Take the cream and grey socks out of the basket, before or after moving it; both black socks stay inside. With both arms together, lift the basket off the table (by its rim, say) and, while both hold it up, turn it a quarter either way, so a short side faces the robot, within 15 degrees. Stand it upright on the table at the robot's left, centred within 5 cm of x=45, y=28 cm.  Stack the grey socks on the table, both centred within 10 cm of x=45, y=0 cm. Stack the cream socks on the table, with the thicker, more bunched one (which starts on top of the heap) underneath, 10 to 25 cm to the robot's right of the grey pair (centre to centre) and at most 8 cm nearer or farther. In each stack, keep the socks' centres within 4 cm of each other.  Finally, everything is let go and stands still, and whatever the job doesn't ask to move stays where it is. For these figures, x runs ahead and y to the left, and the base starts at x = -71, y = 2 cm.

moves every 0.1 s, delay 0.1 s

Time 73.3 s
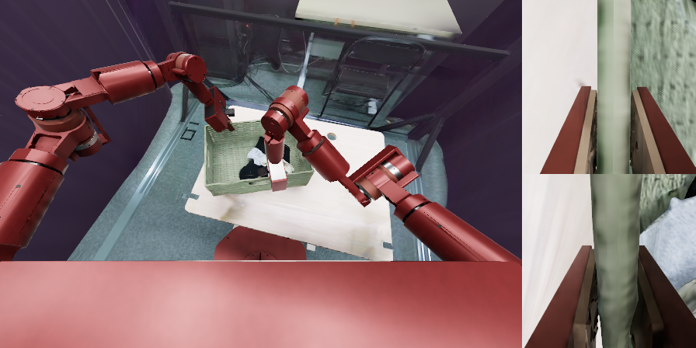C564 R508646318508600501485500599009e560607294 L465646376537593505514500401010e398562316 E500564

B505507520
B505507520
B505508520
B505508520
B504508520
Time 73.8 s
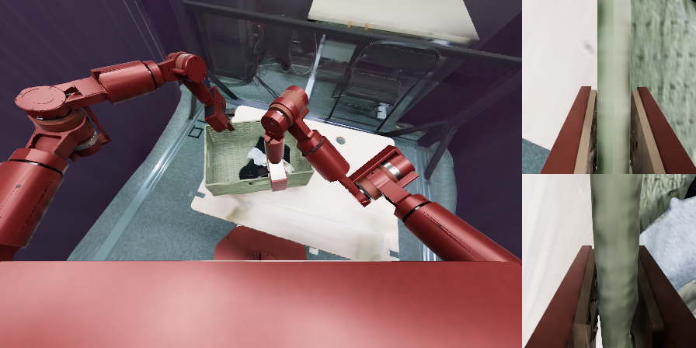C565 R513645315508600501485500599009e565606290 L469644372537593505515500401010e403561312 E500564

B504507521
B504507521
B504505515
B503503509
hold
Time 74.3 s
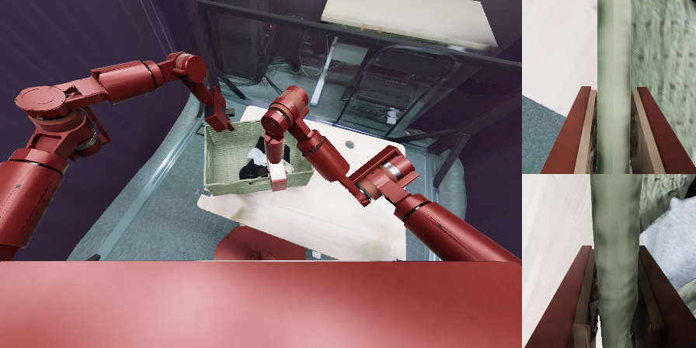C564 R511644314508600501486500599009e563604289 L468643372537593505514500401010e401560313 E500564

hold
hold
hold
hold
R505500505500496500492 L496500498500495500491
R509500509500491500492 L492500495500491500491
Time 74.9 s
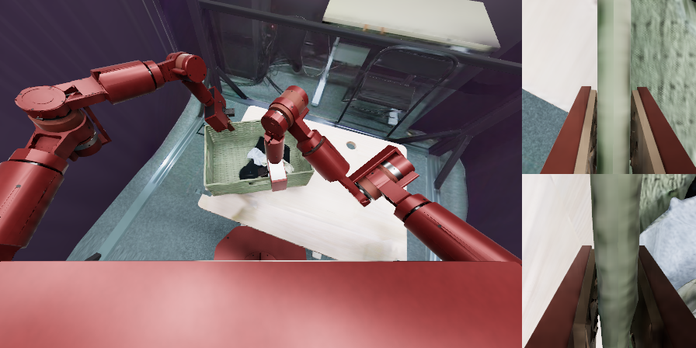C564 R513644315509600501484501599009e564604290 L469643372537593505516499401010e400559313 E500564

R506500506500494500492 L494500496500494500491
R506500506500494500492 L493500497500494500491
R509500509500491500492 L492500495500492500491
R506500507500494500492 L494500497500494501491
R506500507500494500492e502502499 L495500495500494500491
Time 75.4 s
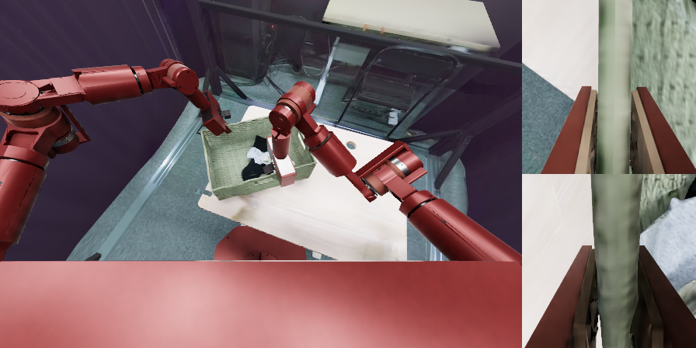C564 R516644318508600502472501596009e568604292 L466643370536593510528499404010e392556313 E500564

R508500510500491500492e504502500 L493500494500491500491
R505500507500494500492 L494500496501494500491
R505500508500494500492 L495500496501494500491
R507500510500491500492 L494500494500492500491
R506500508500494500492 L495500495500494500491
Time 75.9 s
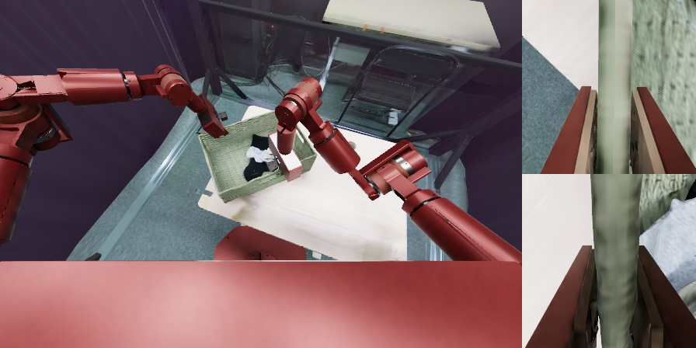C564 R520644323508600503457501590009e571603293 L462643366534593516543500410010e386553312 E500564

R505500508500494500492 L495500495500494500491
R506500511500492500492e502501500 L494500493500492500491
R505500509500494500492e500502498 L496500495500494500491
R504501508500494500492 L496500495500494501491
R505500511500492500492 L495500493500492500491
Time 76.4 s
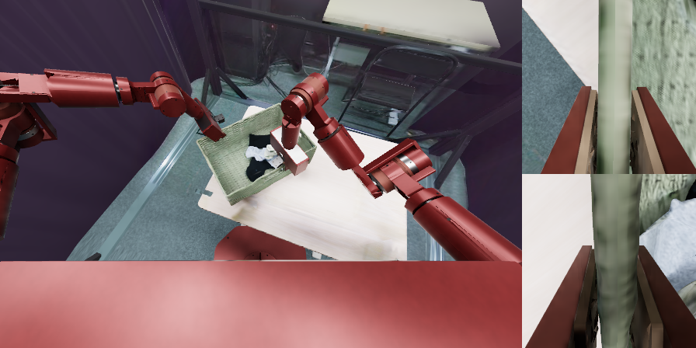C564 R523644328508600504446501584009e573603294 L460643363531593520554500416010e382550311 E500564

R504500508500494500492 L497500495500494500491
R504500509500494500492 L497500494500494500491
R505500512500491500492e501500500 L496500492500491500491
R504500509500493500492e498502497 L497500495500494500491
R503500508500494501492 L498500494500495500491
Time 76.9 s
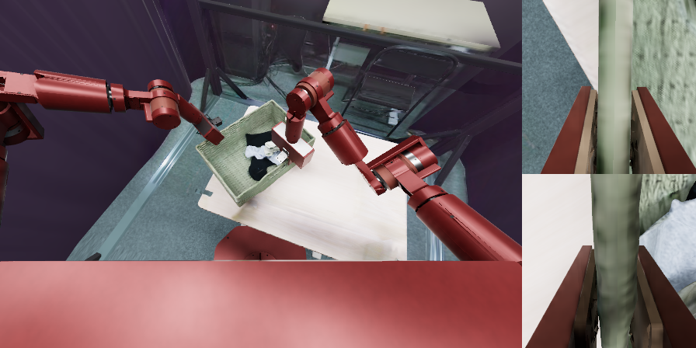C564 R525643333507600505435501576009e575601296 L458643360529593524565500424010e380547311 E500564

R504500511500492500492 L497500491500492500491
R504500509500494500492 L498500494500494500491
R503500510500494500492 L498501494500494500491
R503501513500491500492e498498501 L498501491500491500491
R502500509500493500492e496501498 L499500494500493500491
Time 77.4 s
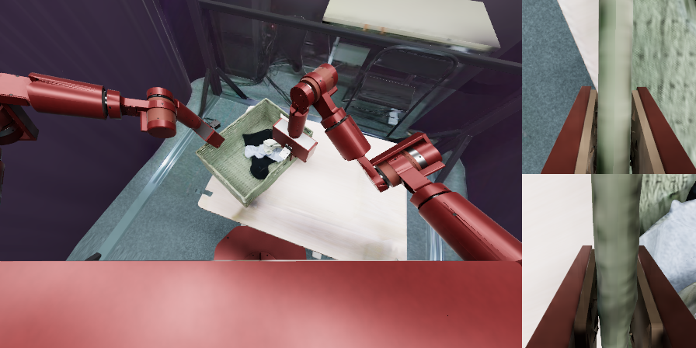C564 R527643338506600505426501567009e576600297 L457643357525593527574500432010e379547310 E500564

R502500508500494500492 L499500494500494500491
R502501512500492500492 L499500491500492500491
R501500510500493500492 L499501493500493500491
R502502509500494500492 L500502494500493500491
R502503511500492500492e496500499 L500503492500492500491
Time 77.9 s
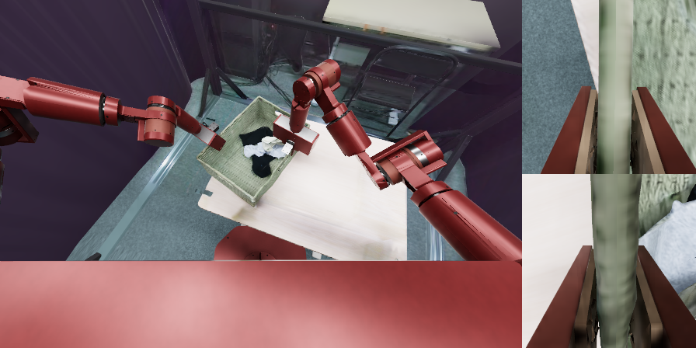C564 R528644344505600506418501558009e575599298 L456643353521593531581501442010e378547310 E500564

R501503510499493500493e494500498 L500503493499493500491
R500504508499494500492 L500504494499494500491
R500504508500494500493 L501504494500494499491
R501503508500494500493 L501504494500494499491
R501503507500495500493 L501504494500494500491
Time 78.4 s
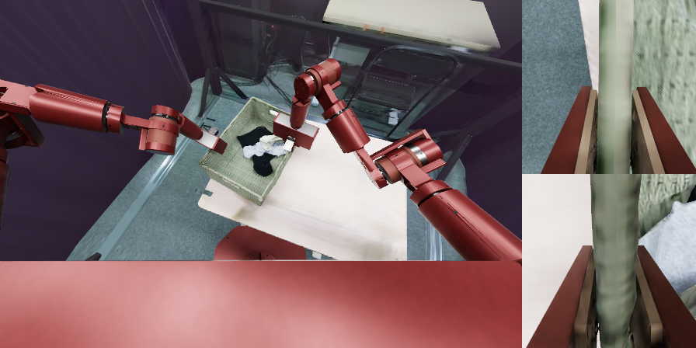C564 R528646349505600506412501547009e574598298 L456645350517593533588500453010e379550311 E500564

R500502504500497500492e495502497 L500502497500496500491
R500503503500497500492e493504495 L500503498
R499505504 L501505497499497500491
R499505504500497501493 L501505496499496500491
R500504503500497500493 L501504497500497499491
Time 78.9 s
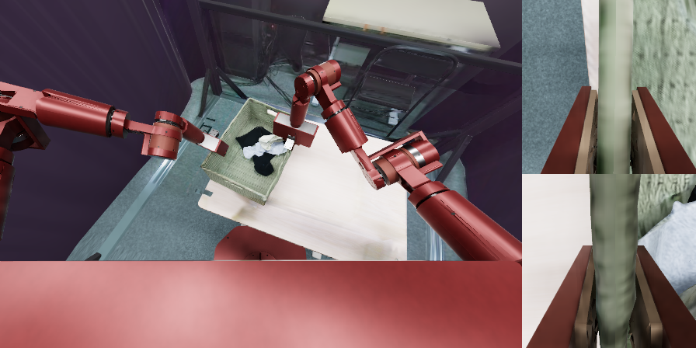C564 R528647351504600507410501543009e572598298 L456646349515593534590501457010e380551311 E500564

R500503503500497500492 L501504497500497499491
R500503503 L501503498
R500503503500498500492 L501503498499497500491
R499502502500497500492e493502496 L500503498499497500491e500508499
R499502502e493502496 L500503498e498509499
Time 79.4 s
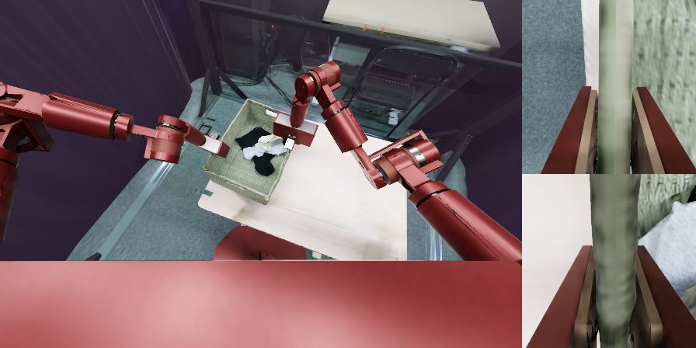C564 R529649353504600507408501540009e572598298 L457648347514593535592501460010e381553311 E500564

R500503502 L500503497500498499491
R500503502500498500493 L501503498
R499503501 L501504498
R499503501 L500503499
R500503500 L500503500
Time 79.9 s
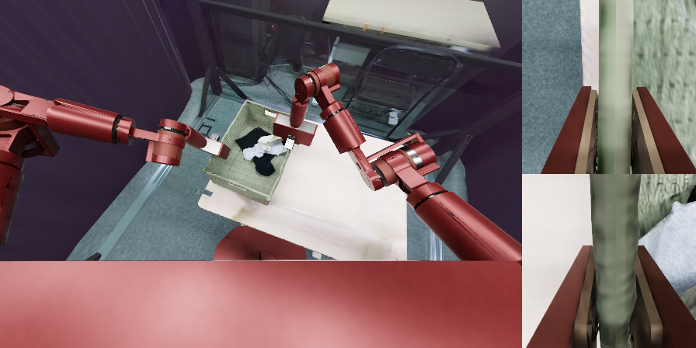C564 R529650354504600507407501538009e571598297 L457649347514593535592501462010e381556311 E500564

R500503500 L501504500
R499502500e494503496 L501502499
R499502500e494503495 L500502499
R499504500 L500504499
R500503500 L500503499
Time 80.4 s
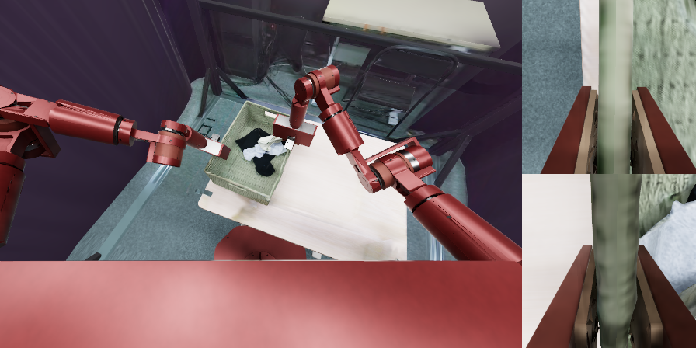C564 R529651354504600507407501538009e570599296 L457650347514593535592500462010e381557311 E500564

hold
hold
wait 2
R499500500500499500518 L500501500500499500517
R499500500500499500518 L500501500500499500517
R500501500500500500505
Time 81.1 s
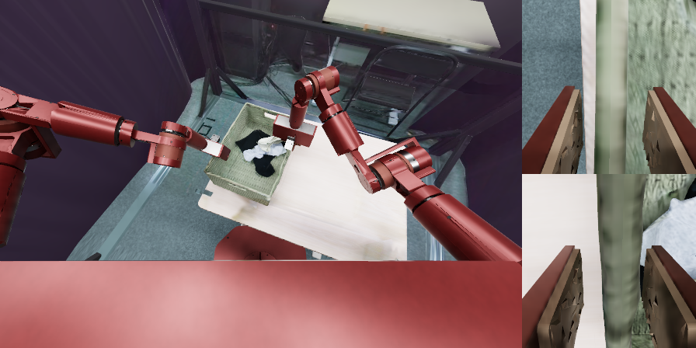C564 R529652354504600507407501538027e570599296 L457651347514593535592501462027e381557311 E500564

hold
hold
hold
R500494500499500500507 L500494500500500500506
R500488500499500500507 L500488500500500500506
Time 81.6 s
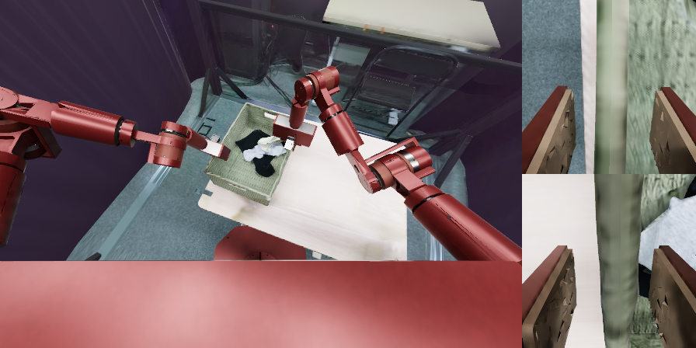C564 R529651354504600507408501538029e570599296 L457651346514593535593501462029e381557311 E500564

R500490500 L500489500
R500490500500500500513 L500489500500500500513
R500487500500500500513 L500487500500500500513
R500486500 L500486501
R500491500 L500490501
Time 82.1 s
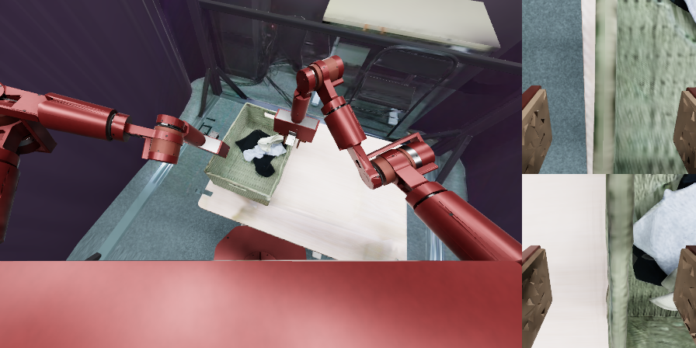C564 R529645354504600507407501538046e569596298 L457645346514593535593501462046e380553311 E500564

R500491500 L500491500
R500488500e495497500 L500488500e497498499
R499486500e494497500 L499486500e497498499
R499488499 L499488500
R500494500 L500493501
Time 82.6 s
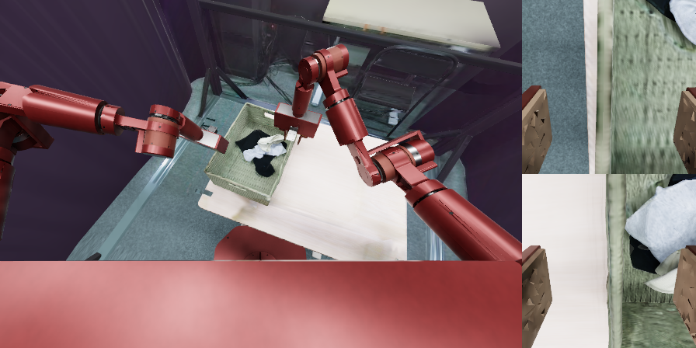C564 R529638354504600507408501538046e568594298 L457638346514593535593500462046e379550311 E500564

hold
hold
hold
R515498505501502499500e508502502
R554494514502507497500e530506505
R599488519503513494500e554510507
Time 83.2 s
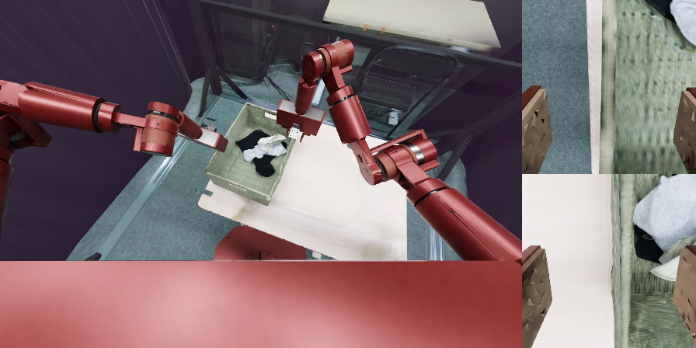C564 R535636356505600508408501540046e572594299 L457637346513593535593501463046e379549310 E500564

R629483515504518492500e570510504
R635481503504519491500e574508499
R615481492503517491500e563505494
R571487490501511494500e539502494
R527495495500504498500e515501497
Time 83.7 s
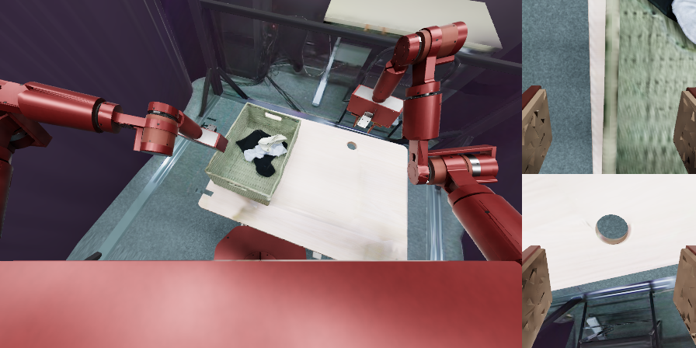C564 R595626359522597511425510566046e603598300 L457637346514593535593501462046e379549311 E500564

R505500499
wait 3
B499497494
B498494489
B497491484
B496489482
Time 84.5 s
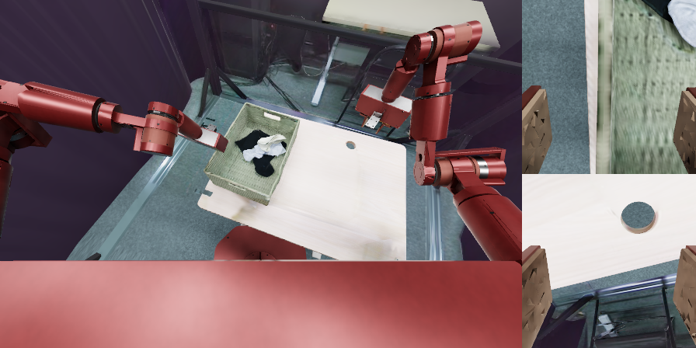C564 R600626357523597510427511567046e607598299 L458637346514593535593501462046e380549311 E500564

B495488480
B495488480
B495488480
B494489479
B494489479
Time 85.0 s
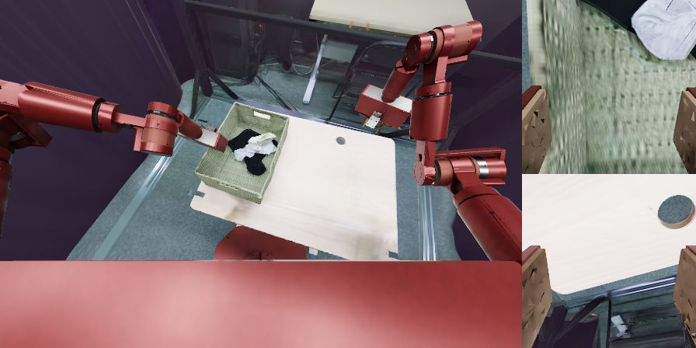C564 R604628356523597510427511568046e610600298 L461639347514593535592501461046e383551312 E500564

B494489479
B494488479
B494488480
B494488480
B494488480
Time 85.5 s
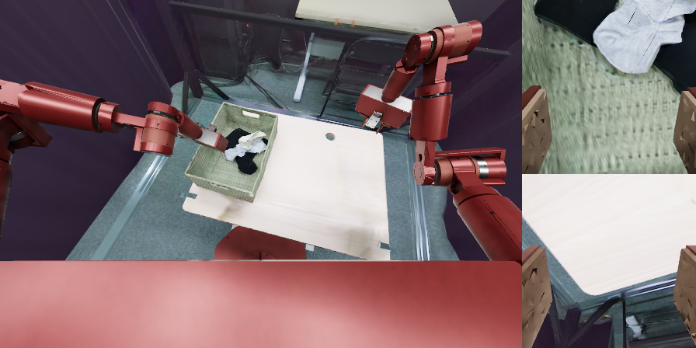C564 R602629356523597510427511568046e608602297 L460641345514593535592501461046e381553311 E500564

B494489479
B494489479
B493489479
B493488479
B493488480
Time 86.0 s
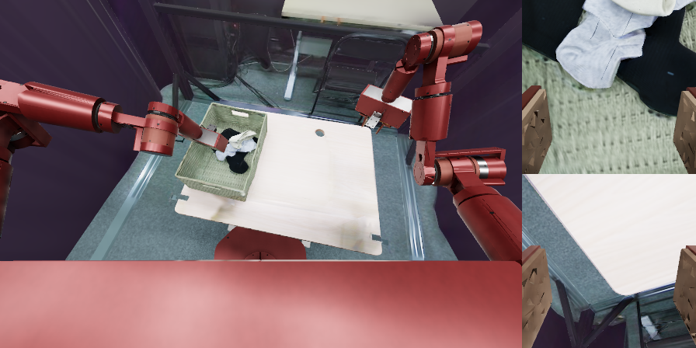C564 R601625355523597510426511567046e608597297 L459636344514593535593501462046e381548308 E500564

B494488480
B494489480
B494489480
B494489479
B494488479
